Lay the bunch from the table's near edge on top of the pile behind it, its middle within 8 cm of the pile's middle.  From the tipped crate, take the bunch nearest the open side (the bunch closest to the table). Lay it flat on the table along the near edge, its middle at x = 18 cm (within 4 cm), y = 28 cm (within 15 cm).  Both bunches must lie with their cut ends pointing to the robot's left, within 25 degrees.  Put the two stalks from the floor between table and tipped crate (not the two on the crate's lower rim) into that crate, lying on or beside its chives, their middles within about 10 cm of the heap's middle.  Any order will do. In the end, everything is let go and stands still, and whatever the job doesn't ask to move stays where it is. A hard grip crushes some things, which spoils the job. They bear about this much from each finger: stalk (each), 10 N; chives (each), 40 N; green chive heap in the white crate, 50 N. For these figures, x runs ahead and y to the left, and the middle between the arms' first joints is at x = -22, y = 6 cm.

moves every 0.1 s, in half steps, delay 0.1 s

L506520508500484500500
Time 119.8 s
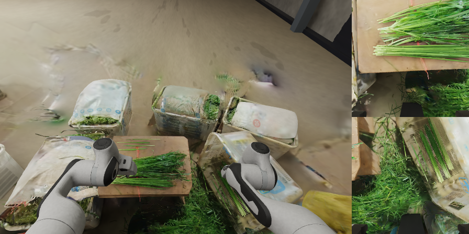C545 R585708348499600499600501498078e584622234 L431707350499600502600501499078e431621235

L512540514500470500500
L520574528500452500500
L525590533500438500500
L527598538500434500494
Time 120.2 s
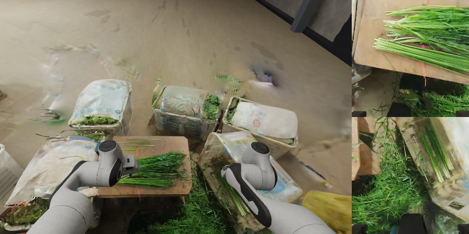C545 R585708348499600499600501498078e584622234 L434717353499600501596500528078e433618243

L529598539500432500494
L529598539500430500500
L529598539500430500500
L531598540501430498496
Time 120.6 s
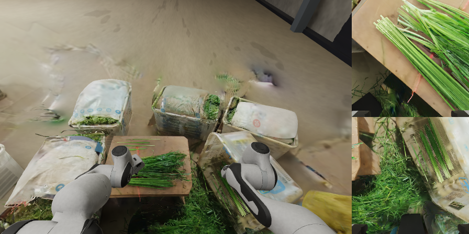C545 R585708348499600499600501498078e584622234 L440738361499600500569501573071e435615268

L529598541500430500500
L526592538500434500495
L526586538502438501500
L519562527502456501500
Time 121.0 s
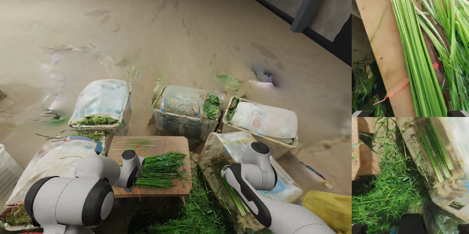C545 R585708348499600499600501498078e584622234 L445758368500600499523501597064e433619294

L513544519499472502500
L505516510500486500500
L503504505
hold
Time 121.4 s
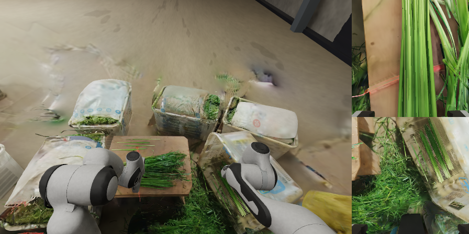C545 R585708348499600499600501498078e584622234 L448765371500600499505501600064e432624305

hold
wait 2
L501520504
L501538511
L500562513500500500496
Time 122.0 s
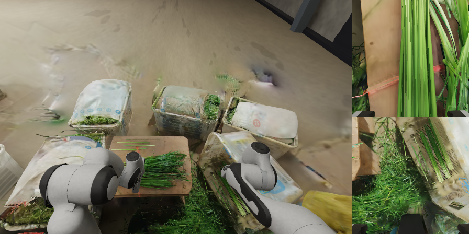C545 R585708348499600499600501498078e584622234 L448767371500600500505500600064e432625307

L500568513
L500554506
L503540505
L501518503501500503494
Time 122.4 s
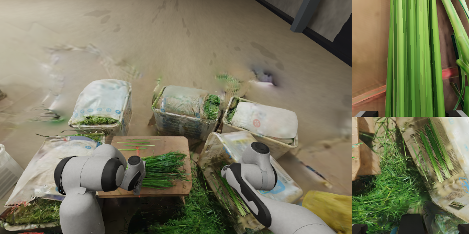C545 R585708348499600499600501498078e584622234 L448779372501600500505500600057e432632318

L501510503499500502495
L501510503500500500494
L499510496497500501494
L500506500500500500494
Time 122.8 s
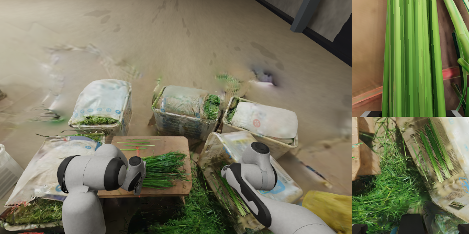C545 R585708348499600499600501498078e584622234 L448780373500600500505500600047e433633319

L500504500500500500494
L500504500500500500494
L500502500500500500495
L500502500500500500494
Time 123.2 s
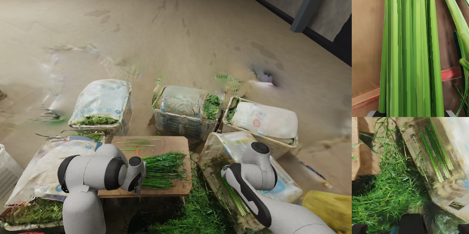C545 R585708348499600499600501498078e584622234 L448781373500600500505500600039e433633319

L500500500500500500494
L500500500500500500495
L500500500500500500495
L500500500500500500507
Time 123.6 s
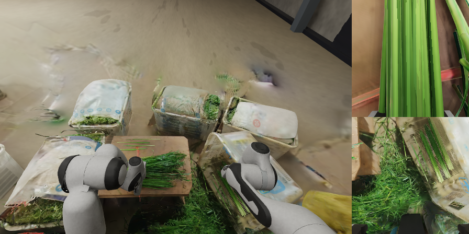C545 R585708348499600499600501498078e584622234 L448781373500600500505500600037e433633319

hold
hold
hold
L500478500
L500454500
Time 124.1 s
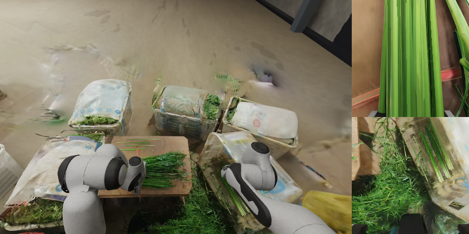C545 R585708348499600499600501498078e584622234 L448781373500600500505500600037e433632318

L505418512
L508398521
L526422557498496499500
L538454584
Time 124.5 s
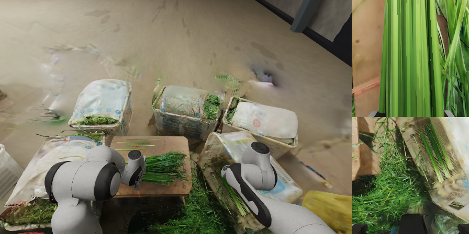C545 R585708348499600499600501498078e584622234 L449765377500600501505499600037e433626310

L545486607498496499500
L545496607498494499500
L540496603
L541498602497496501500
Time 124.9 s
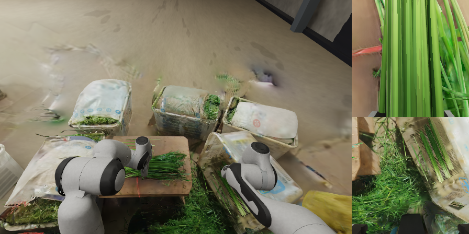C545 R585708348499600499600501498078e584622234 L458762397501600500501500600037e435631316

L525528565
L510554528
L500554500
L499532504
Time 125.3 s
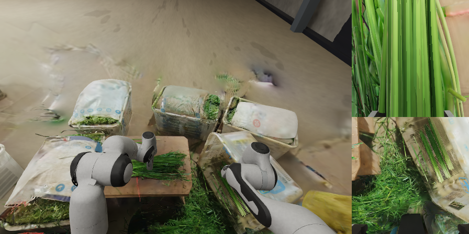C545 R585708348499600499600501498078e584622234 L462770408500600498500502600037e437639326

L503502505502500501523
L503498505500500500523
L501498503500500500515
hold
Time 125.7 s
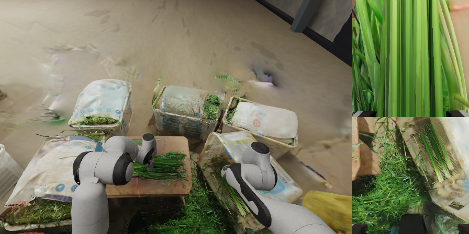C545 R585708348499600499600501498078e584622234 L462772408500600499500501600062e437642328

hold
hold
hold
hold
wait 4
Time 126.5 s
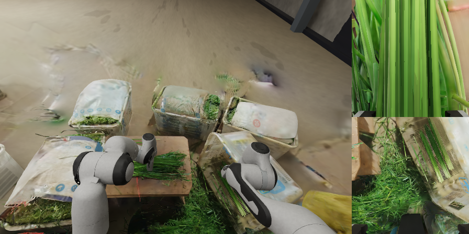C545 R585708348499600499600501498078e584621234 L462772409500600499500501600060e437641327

hold
R498524506498496499500 L500476500
R495546509498492499500 L500452500
R491586520496484499494 L487416496
R492606525496480499494 L473402491
R490620530496480499500 L441416487
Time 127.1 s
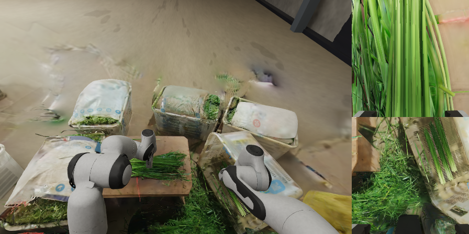C545 R584720350500600497600500506071e584618244 L461760409500600499500501600060e436635322

R490622530496478499500 L421436485
R488622530496476499493 L402464483
R490624530494478498493 L399472482
R494624532494480498494 L399476480
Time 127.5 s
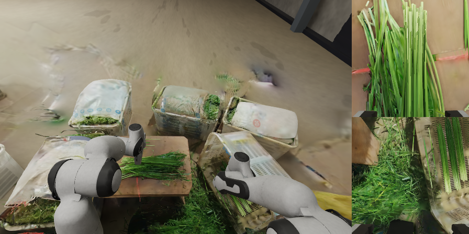C545 R581746356502600493597500523063e584615273 L443747406500600499500501600060e431627311

R494622532495482496500 L401476482
R496622530497486497500 L401474482
R500624527497488495500 L401474482
R504626527497492495500 L399474482
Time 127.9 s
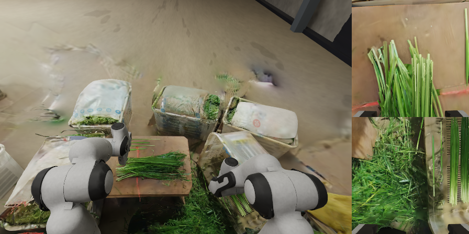C545 R580771361505599490594499535060e582625305 L422742402500600499500501600060e427624305

R505626525498496493500 L398476484
R507622525498498493500 L404476484
R509622524497500491500 L410478485
R512622521499500489500 L432482490
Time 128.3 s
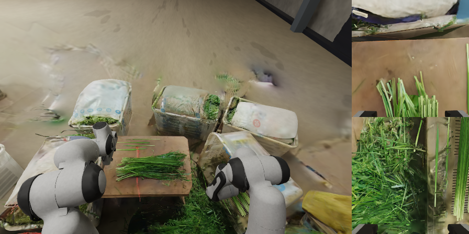C545 R581797365509599487593496537060e577644329 L401737398500600499500501600060e423622301

R513620519499500489500 L451488495
R514616515499500489500 L482496498
R516612516499500489500 L496500501
R518606516501500490500
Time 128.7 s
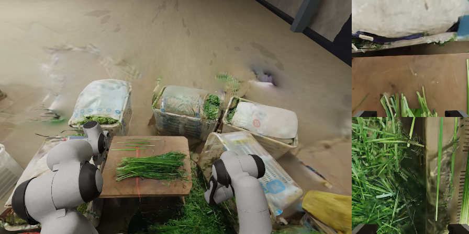C545 R584822368517598486592490538060e570667342 L392734397500600499500501600060e421622300

R513602511501500490500
R512574508502500492500
R508552507502500492500
R505520504
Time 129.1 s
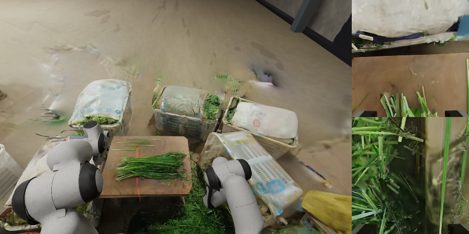C545 R587840369523597487591484537060e565686346 L393734397500600499500501600060e421622300

R501506503
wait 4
R505500504e504502501
R523504514499502497500e504508501
R546510528497502495500e505520504
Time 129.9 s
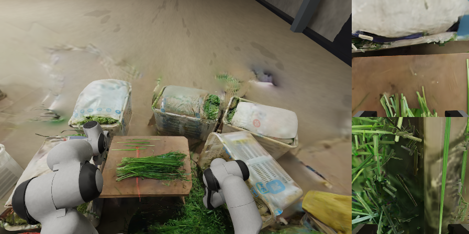C545 R588842370524596487591482537060e564689346 L392735397500600499500501600060e421622300

R563518539498502493500e505532504
R572522542498504493500e505542504
R578520544498504493500e506544502
R577516548497502497500e506546502
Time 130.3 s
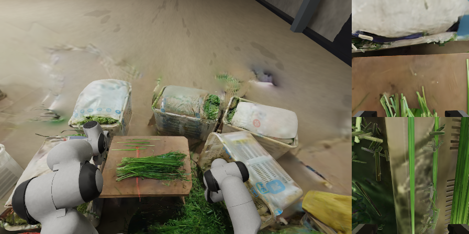C545 R602844377529595485591478534060e565694347 L392735397500600499500501600060e421622300

R571516548496502501500e506548500
R561518545e505550497
R551518544500500506500e505550497
R540518538501498509500e506546496
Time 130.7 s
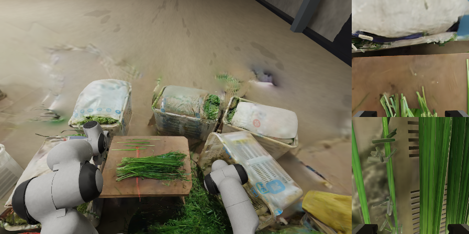C545 R616847387528594482592479533060e567703347 L392735397500600499500501600060e421622300

R531516535503496511500e504540495
R519514531503496509500e504534495
R511512525504496508500e501526496
R506508515e499518497
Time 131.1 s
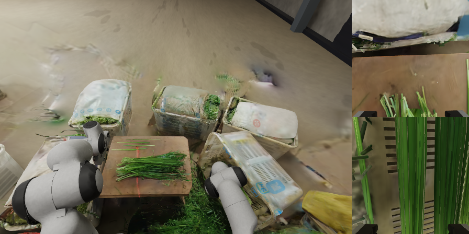C545 R622849393521597485593485535060e568710346 L392735397500600499500501600060e421622300

R503504505e499508497
hold
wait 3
R498510499498500508495
R496516499496500513495
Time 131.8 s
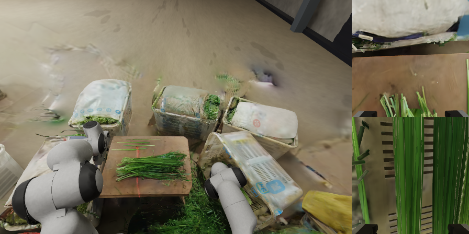C545 R622850394520597485593487535059e569711346 L392735397500600499500501600060e421622300

R498524499494500519494
R500530500494498519500
R497538501496498513494
R499542504498500506495e533536494
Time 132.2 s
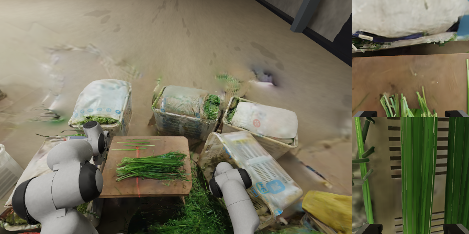C545 R622855394508598481593499536050e576714347 L392735397500600499500501600060e421622300

R497540501
R497536503
R497520503500500500495
R497506503500500500495
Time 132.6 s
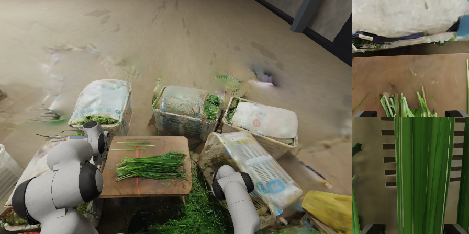C545 R622862394507598480593500536046e580720345 L392735397500600499500501600060e421622300

R499496502500500500494
R497498501500500500494
R498498499500500500495
R498498499500500500494
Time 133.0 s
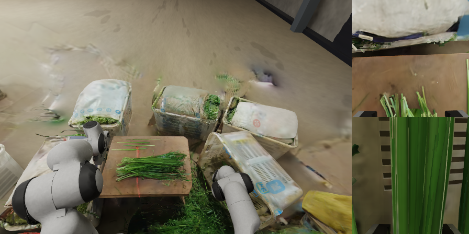C545 R621863394507598480593500536037e580721345 L392735397500600499500501600060e421622300

R498498499500500500494
R500500500500500500495
R502500501500500500494
R502500501500500500495
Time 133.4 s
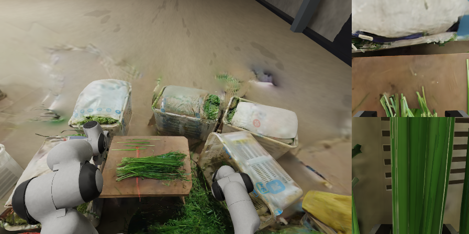C545 R621863394507598480593500536034e580721345 L392735397500600499500501600060e421622300

R502500501500500500495
R502500501500500500507
hold
hold
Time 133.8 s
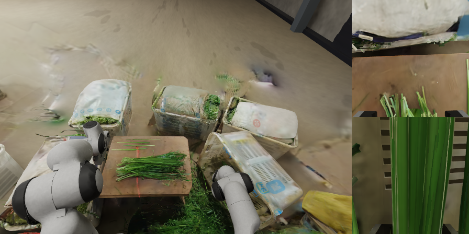C545 R621863394507598480593500536033e579720345 L392735397500600499500501600060e421622300

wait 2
R490476497
R482452492
R452432472
R431434454
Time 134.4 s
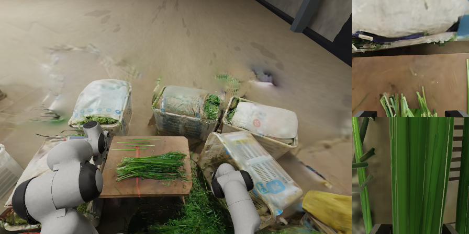C545 R619857393507598480593501536034e577714346 L392735397500600499500501600060e421622300

R410458433
R404476427503498499500
R407462430
R414440434501498498500
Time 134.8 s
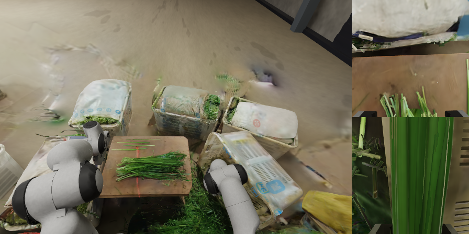C545 R600849381507598480593500537034e565698346 L392735397500600499500501600060e421622300

R433396453
R450376465e466370470
R471360474e478362459
R478358476
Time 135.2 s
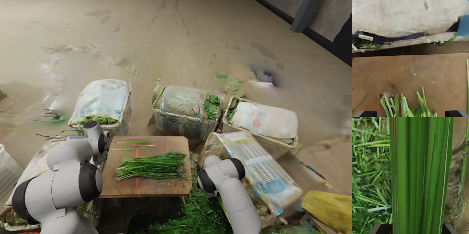C545 R586828372508598481593500537034e555677341 L392735397500600499500501600060e421622300

R479358481
R472360482
R476358484
R480358485
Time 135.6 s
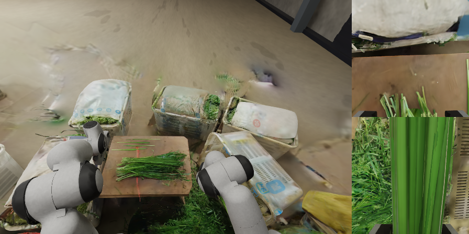C545 R581799370508598481593500538034e552651327 L392735397500600499500501600060e421622300

R480358489
R476358490
R458364493500512500500
R441370493500522500500
